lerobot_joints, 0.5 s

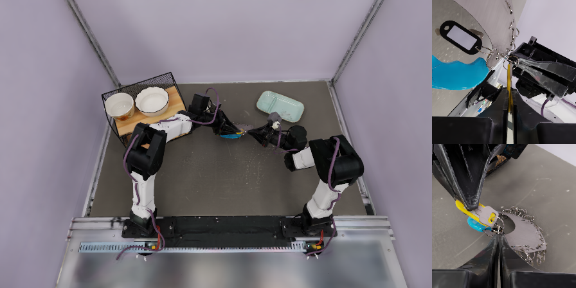R joints 11 103 29 74 -48 0, 362 -103 122, 51 86 0, 86 -51 -1, 2. L joints -27 117 80 -6 50 -70, 361 -44 133, 7 -89 -44, 32 -40 86, 4. Camera -165 16 960, 49 3 -87, 0 -100 -3
{"right_j1.pos": 11.1, "right_j2.pos": 102.9, "right_j3.pos": 29.1, "right_j4.pos": 74.3, "right_j5.pos": -47.7, "right_j6.pos": 0.3, "right_grip.pos": 2, "left_j1.pos": -26.8, "left_j2.pos": 117.2, "left_j3.pos": 80.0, "left_j4.pos": -6.0, "left_j5.pos": 50.0, "left_j6.pos": -70.0, "left_grip.pos": 4}

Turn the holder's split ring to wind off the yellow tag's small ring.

{"right_j1.pos": 11.1, "right_j2.pos": 102.9, "right_j3.pos": 29.1, "right_j4.pos": 74.3, "right_j5.pos": -47.7, "right_j6.pos": 0.3, "right_grip.pos": 0, "left_j1.pos": -25.6, "left_j2.pos": 120.3, "left_j3.pos": 85.9, "left_j4.pos": -12.3, "left_j5.pos": 54.8, "left_j6.pos": -49.1, "left_grip.pos": 0}
